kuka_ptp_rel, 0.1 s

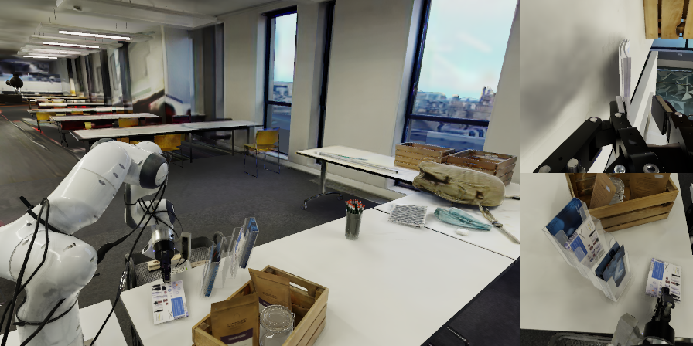R joints 35 52 18 -95 -32 76 -95, 332 228 54, -26 -89 -37, -10 -36 93, 33. Camera 31 -725 715, 56 78 -26, 82 -58 3

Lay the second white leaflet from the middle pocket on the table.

PTP_REL {A1 0.97, A2 1.40, A3 0.00, A4 3.40, A5 0.16, A6 -1.84, A7 -0.51}
GRIP(33.3)
